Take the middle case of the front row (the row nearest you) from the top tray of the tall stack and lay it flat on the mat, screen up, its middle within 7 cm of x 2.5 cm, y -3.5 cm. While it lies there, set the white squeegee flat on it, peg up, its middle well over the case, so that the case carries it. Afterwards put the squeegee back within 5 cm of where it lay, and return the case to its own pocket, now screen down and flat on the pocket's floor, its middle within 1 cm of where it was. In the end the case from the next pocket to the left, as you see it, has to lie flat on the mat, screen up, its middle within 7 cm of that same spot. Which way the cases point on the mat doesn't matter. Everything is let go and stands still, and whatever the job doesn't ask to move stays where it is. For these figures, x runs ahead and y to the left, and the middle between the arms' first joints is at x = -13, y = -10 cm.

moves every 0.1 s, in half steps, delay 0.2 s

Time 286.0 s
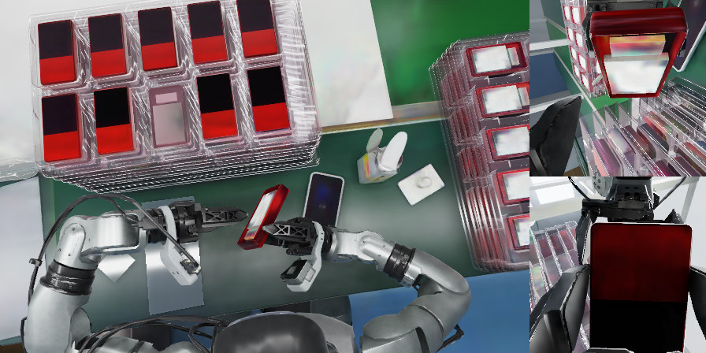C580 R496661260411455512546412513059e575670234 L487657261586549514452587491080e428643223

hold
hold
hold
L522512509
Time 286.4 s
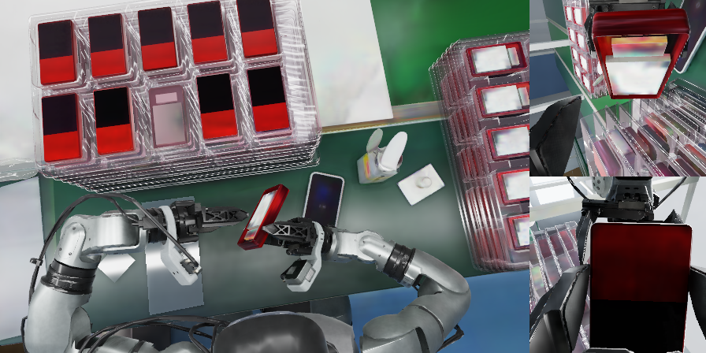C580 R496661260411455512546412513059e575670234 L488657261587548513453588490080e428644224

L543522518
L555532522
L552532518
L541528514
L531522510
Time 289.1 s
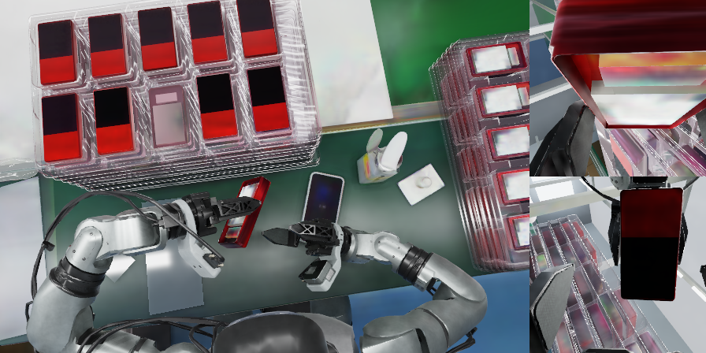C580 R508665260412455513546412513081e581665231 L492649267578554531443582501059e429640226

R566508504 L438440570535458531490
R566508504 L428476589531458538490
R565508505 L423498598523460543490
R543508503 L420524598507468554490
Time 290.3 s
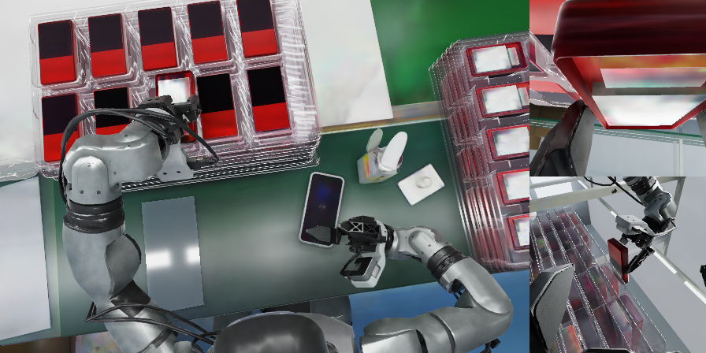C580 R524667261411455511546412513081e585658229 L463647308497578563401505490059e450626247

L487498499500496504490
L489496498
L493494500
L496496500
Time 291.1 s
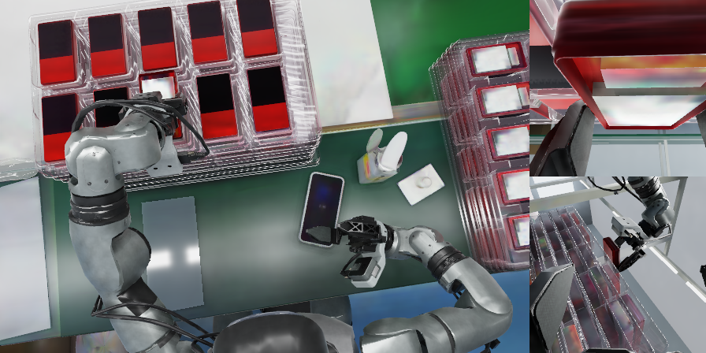C580 R524667261411455511546412513081e585659229 L459648307492579561401501485059e453625248

L499516502
L500530504
L501534503
L505528503
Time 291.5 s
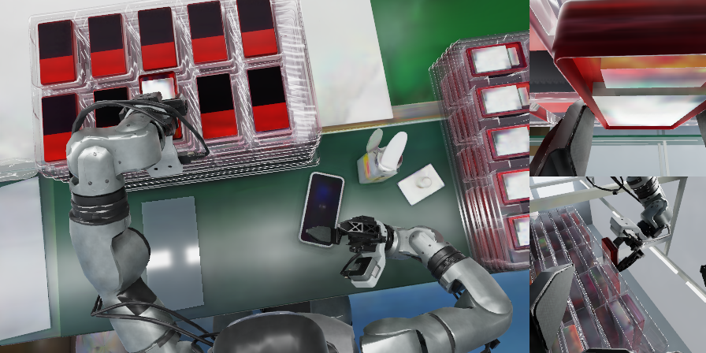C580 R524667261411455511546412513081e585659229 L458651307491579560401501484059e452627248

L506524501
L506520501
L503514502
L503510502
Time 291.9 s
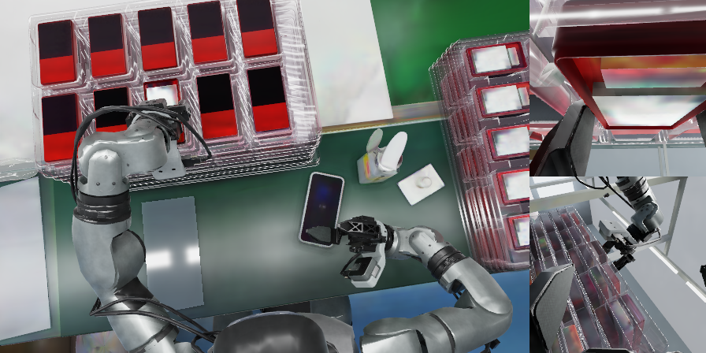C580 R524667261411455511546412513081e585659229 L458657307491580560401500485059e449632248

L502506501
L500504500
L500504500
L500504500
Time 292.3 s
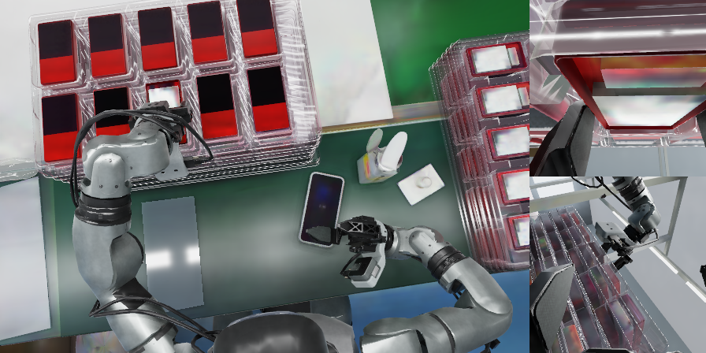C580 R524667261411455511546412513081e585659229 L459658308491579561401501485059e448634247

hold
hold
hold
hold
hold
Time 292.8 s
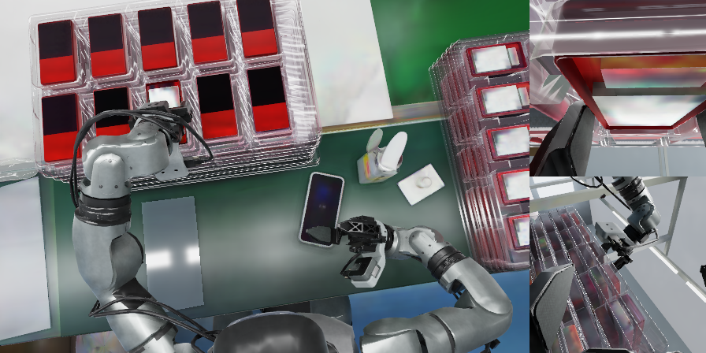C580 R524667261411455511546412513081e585659229 L459658308492579561401502485059e448634247

hold
L501502498500500500518
L501502498500502500518
L500500500500502500514
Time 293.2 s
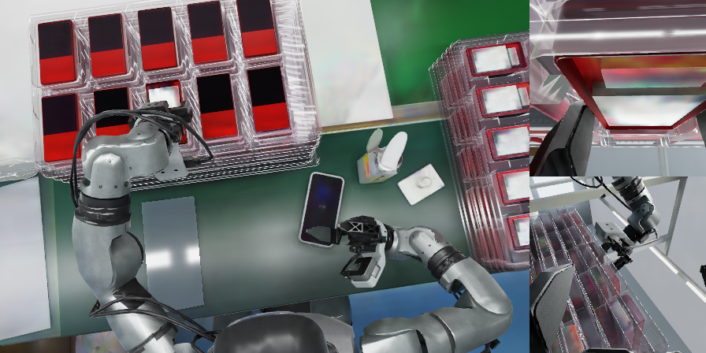C580 R524667261411455511546412513081e585659229 L459658308492579561401502485061e448634247

L499492502
L499494502
L502494501
L502494501
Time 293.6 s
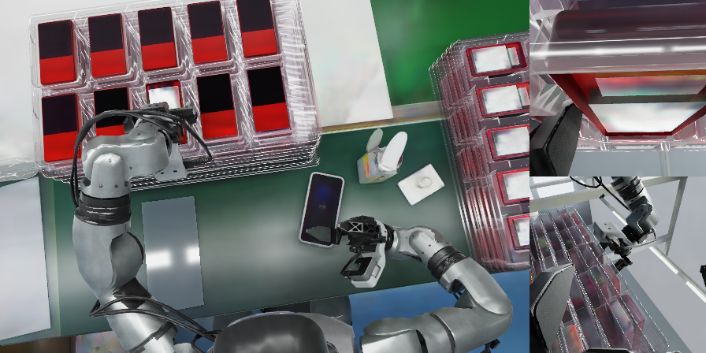C580 R524667261411455511546412513081e585659229 L458659307492579560401501485075e448634247

L503476492
L503456483
L497450479503496499500
L487460480503494502500
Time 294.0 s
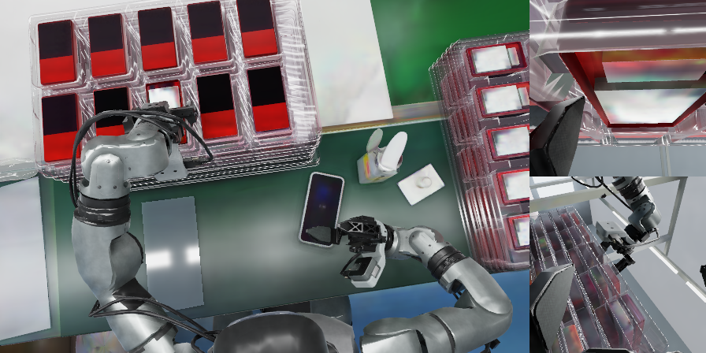C580 R524667261411455511546412513081e585659229 L459654307492578562401502486075e447633247

L451474472514492504500
L422484466522492507500e429510437
L405476448526502504500e421510415
L413468439525514506500
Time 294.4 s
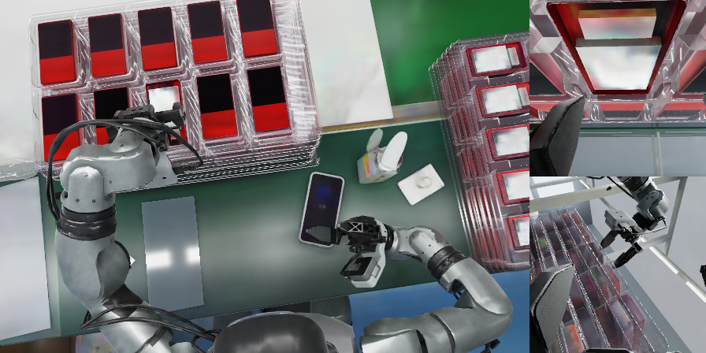C580 R524667261411455511546412513081e585659229 L450649302487573567402502479075e441631241

L453482459513516506500
L486488484507510504500
L506498499
hold
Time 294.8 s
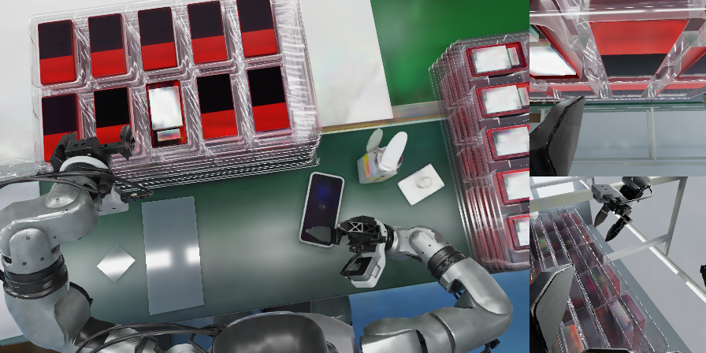C580 R524667261411455511546412513081e585659229 L439645294489565575401501485075e432632230

hold
L497504501
L497504501
L497504501
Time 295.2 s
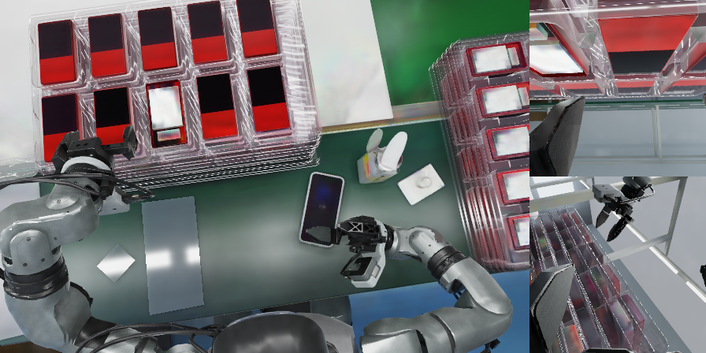C580 R524667261411455511546412513081e585659229 L439644294490565575401501486075e432632230

hold
hold
hold
hold
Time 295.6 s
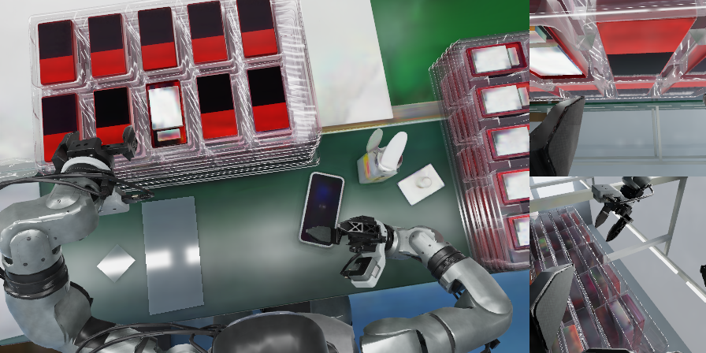C580 R524667261411455511546412513081e585659229 L439645294490565575401501486075e433632230

L500506507496500500500
L498512515491500499500
L495516520488500497500
L487520520487498499500
L487520520486498500500
L487516520488496500500
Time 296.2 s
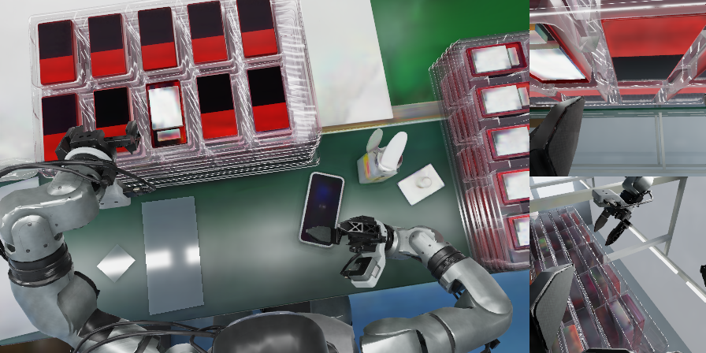C580 R524667261411455511546412513081e585659229 L439647297492570571401502487075e435631234

L487518518490496501500e518478513
L484522518490496501500e515478507
L486534519493498503500
L485548521495496504500
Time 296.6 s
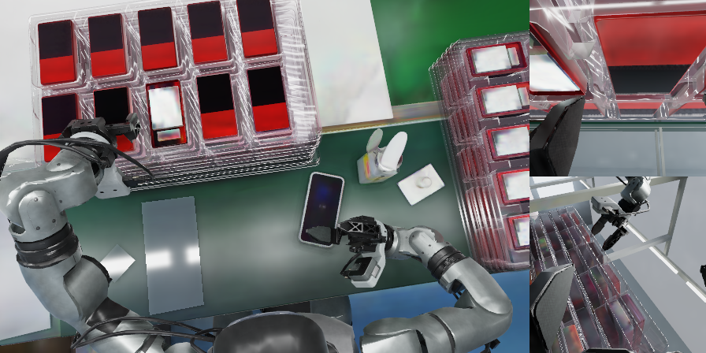C580 R524667261411455511546412513081e585659229 L439650301493574567401503486075e438630238

L491538518
L495526516
L500514512
L502508508
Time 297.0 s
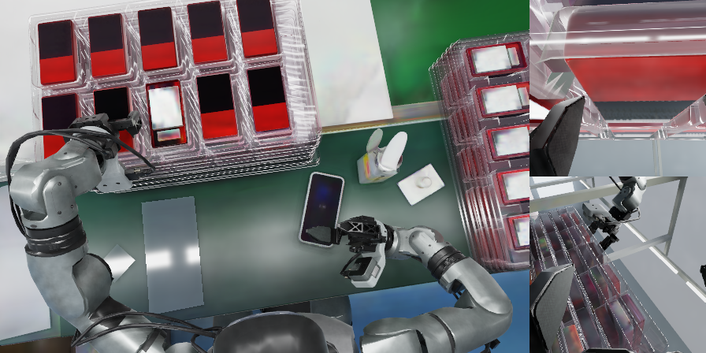C580 R524667261411455511546412513081e585659229 L437657304491576564401502484075e439631239

L501502506502500501460
L501500503502500501460e500490496
L501498503501500503460e500490496
L499500502499500502460
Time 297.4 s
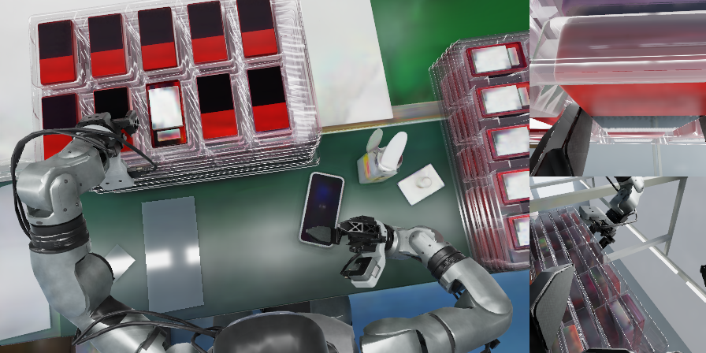C580 R524667261411455511546412513081e585659229 L437659304491576565401502484059e439631239

L502500501500502500460
L502498501500502500460
L500478500503500502490
L497460501508500503490
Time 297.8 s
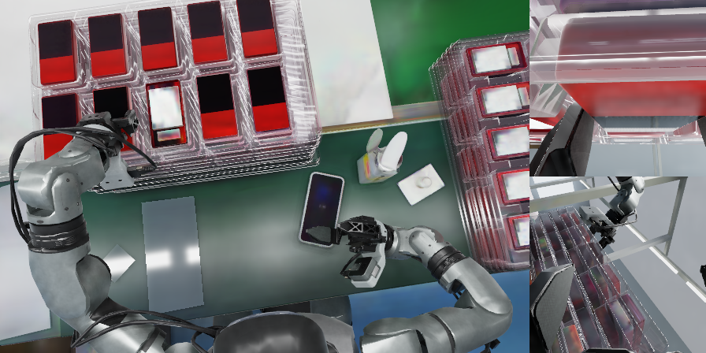C580 R524667261411455511546412513081e585659229 L437659305491576565401501485059e439630239

L499446497511500502490
L499444494513500501490
L512448470515506502490
L534450448518514504490
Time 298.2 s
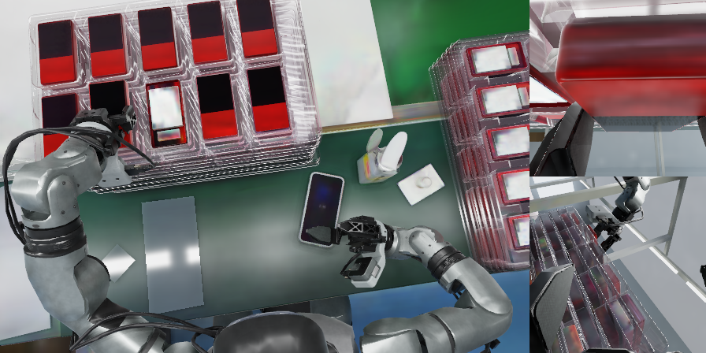C580 R524667261411455511546412513081e585659229 L437651305490572569401500485059e438629237

L570466419513534506490
L598478403506548506490
L609490393500554507490
L608496391497554508490
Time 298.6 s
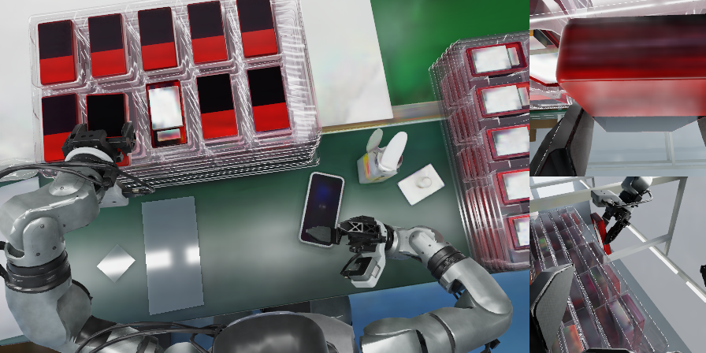C580 R524667261411455511546412513081e585659229 L444645292497566575400496499059e433629228

L603504392494552506490
L598512396491550506490
L590532412485546502490
L582546429479542499490
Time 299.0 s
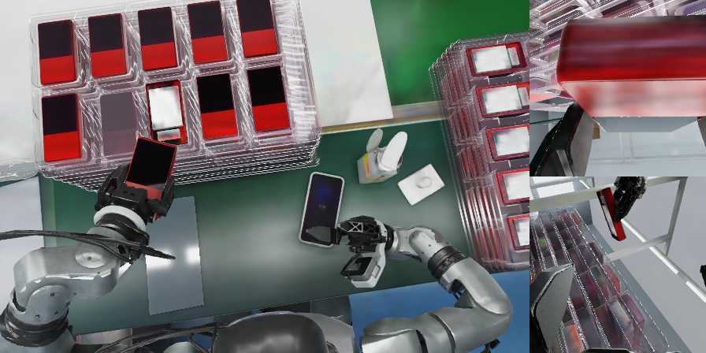C580 R524667261411455511546412513081e585659229 L461644274517567572406491531059e429628219

L571570455470534491490
L565582472468530487490
L558602498463522484490
L553608517461518483490
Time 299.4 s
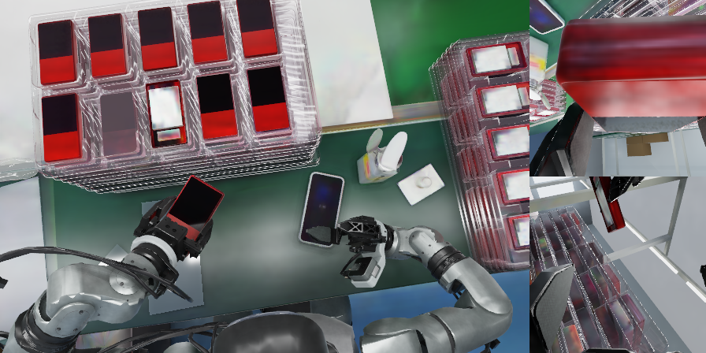C580 R524667261411455511546412513081e585659229 L474656263534578553416500554059e429631220

L544616520470508484490
L533618518480498490490
L529618502504486498490
L531616491521478504490e503596488
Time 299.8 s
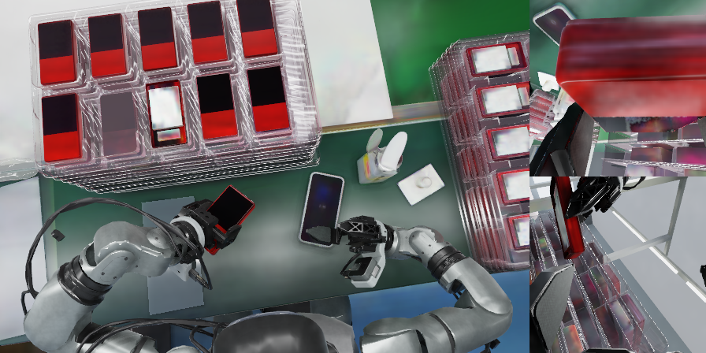C580 R524667261411455511546412513081e585659229 L483678264545584531422520559059e431642228

L528616475534472509490e508616468
L528604475545468511490
L514580492540474511490
L507570497528484508490
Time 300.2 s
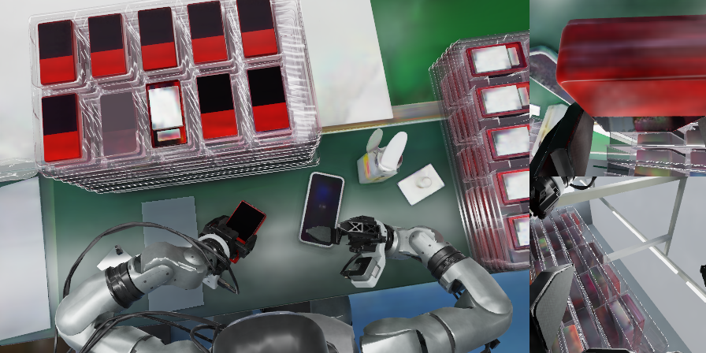C580 R524667261411455511546412513081e585659229 L489702259536581547413511547059e432659225

L497552505516494508490
L498544499507498504490
L501526498
L503518492
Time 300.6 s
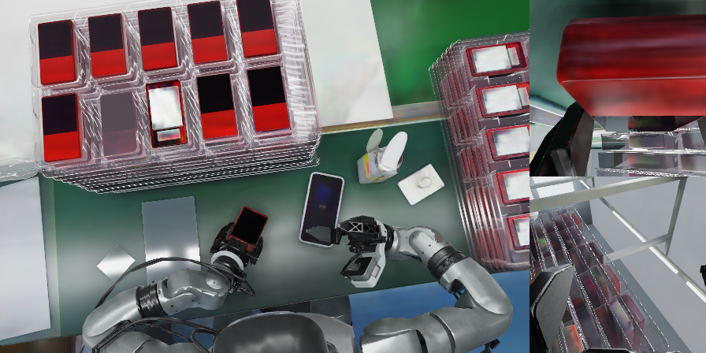C580 R524667261411455511546412513081e585659229 L489712259528575559409501542059e435671219

L504508490498502499521
L506506490498502499521
L505504492498504499517
L504504490
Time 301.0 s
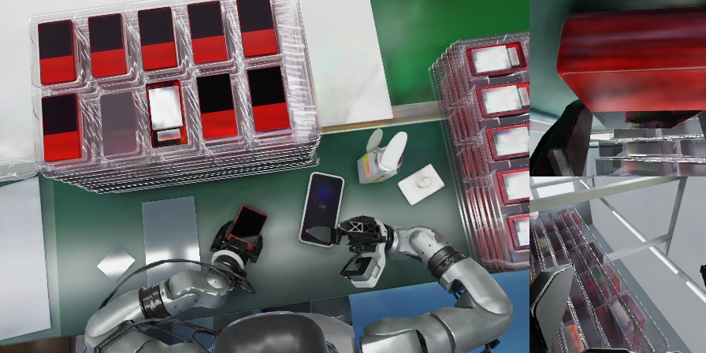C580 R524667261411455511546412513081e585659229 L489714259528575560409501541076e436671218

L502504489
L503502492
L501502494
L500486496
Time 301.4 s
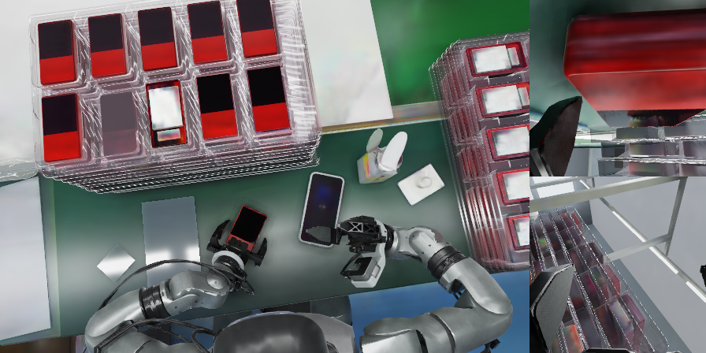C580 R524667261411455511546412513081e585659229 L490714258529575559409501542079e436671218

L501470498
L498458503496502502500
L492454509493504503500
L482454517488510504500
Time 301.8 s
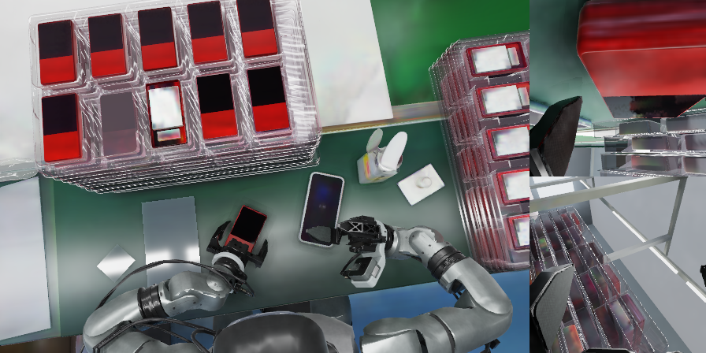C580 R524667261411455511546412513081e585659229 L490710259529575559410501543079e435669220

L478452524484514507500
L474452531479516508500
L470452533475518510500
L477472518481512507500
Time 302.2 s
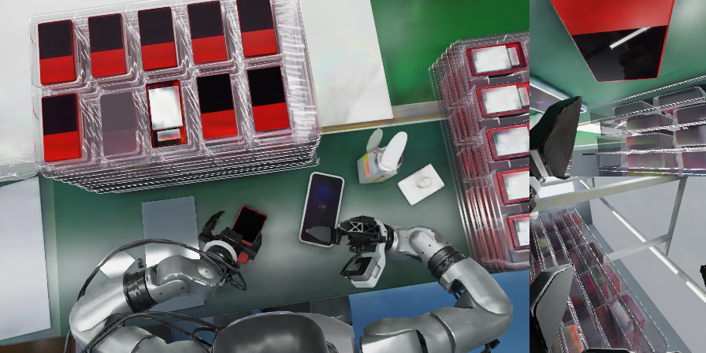C580 R524667261411455511546412513081e585659229 L486700264530580552414500550079e433661226

L487490506489504503500
L496498500
L497494505
L497494508
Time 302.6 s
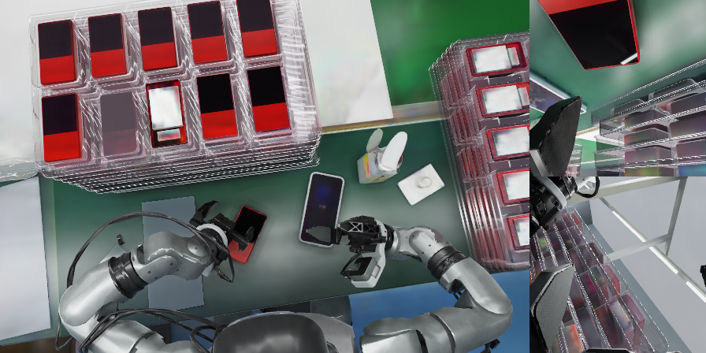C580 R524667261411455511546412513081e585659229 L484697265530585544417501555079e433655230

L497494508
L496496507
L500496504
hold
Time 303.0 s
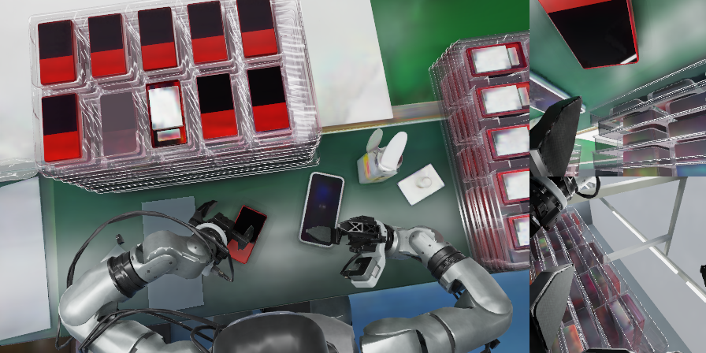C580 R524667261411455511546412513081e585659229 L483697266530585544416502555079e433655230

hold
hold
hold
hold
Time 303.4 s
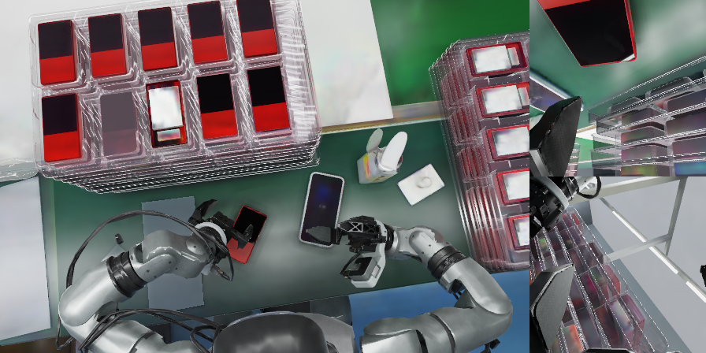C580 R524667261411455511546412513081e585659229 L483697266530585544416501554079e433655230

hold
hold
hold
hold
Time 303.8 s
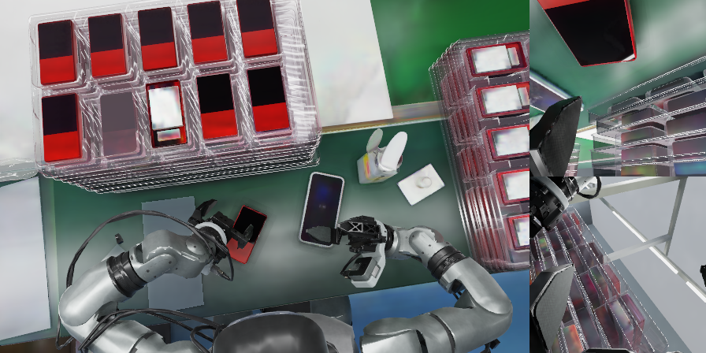C580 R524667261411455511546412513081e585659229 L483697266530585544416501554079e433655230

hold
hold
hold
hold
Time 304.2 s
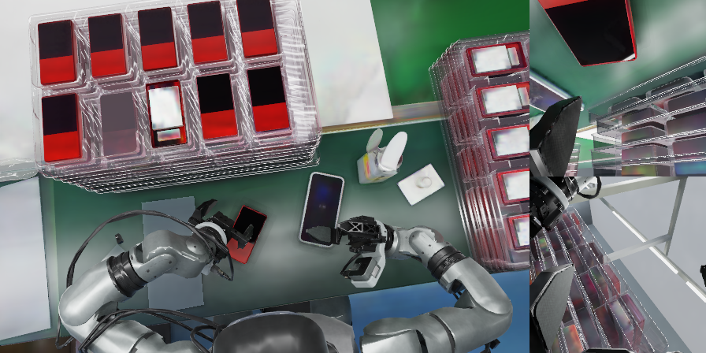C580 R524667261411455511546412513081e585659229 L483697266530585544416501554079e433655230

hold
hold
hold
hold
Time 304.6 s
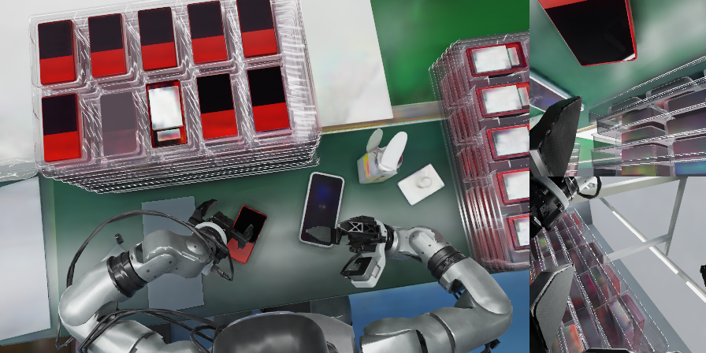C580 R524667261411455511546412513081e585659229 L483697266530585544416502554079e433655230

done
